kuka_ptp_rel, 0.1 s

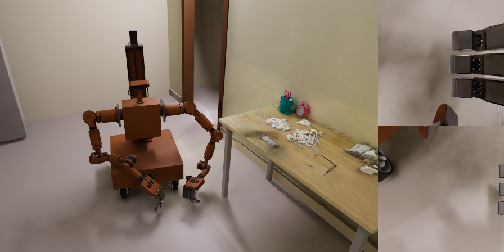R joints 123 -96 -130 -73 -145 -53 158, 391 -25 -587, -50 -49 -71, -84 8 54, 114, tips -128 -30 148, -227 -162 108, -205 -194 103, -176 -221 95. L joints -119 -53 4 62 126 -55 15, 461 304 -654, -1 14 -99, 100 2 -1, 24, tips -136 66 122, -121 93 121, -96 119 121, -73 143 109. Torso joints 13. Base. Camera 2227 -138 987, -86 21 -47, 24 97 0

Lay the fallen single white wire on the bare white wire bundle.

R: PTP_REL {A1 -2.98, A2 -2.93, A3 2.92, A4 1.67, A5 -6.13, A6 2.13, A7 0.69}
L: GRIP(22.6)
